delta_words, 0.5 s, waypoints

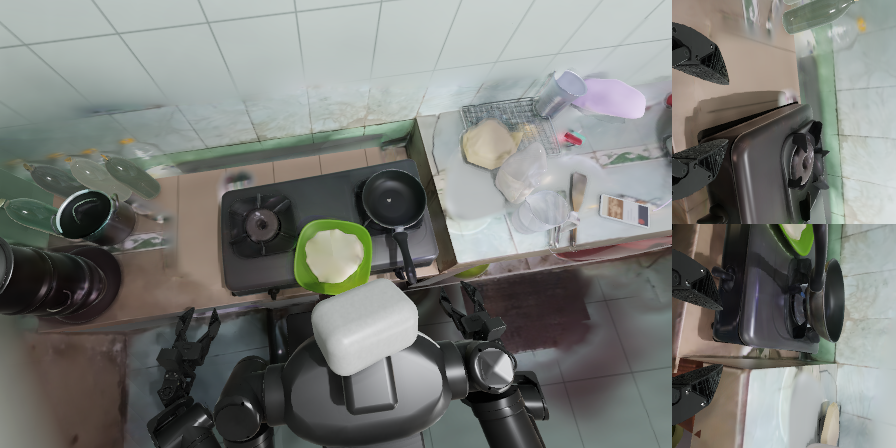R 372 1022 103, -23 45 86, 96 -4 28, 61. L -414 1029 30, 3 45 89, 100 3 -5, 62. Camera 1236, 0 96 29, 100 0 0

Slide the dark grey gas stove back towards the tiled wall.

R left 46 down 137 away 16 tipaway 5 cw 7 tipleft 2 close 1 L right 76 down 126 near 12 tipaway 4 ccw 11 tipright 1
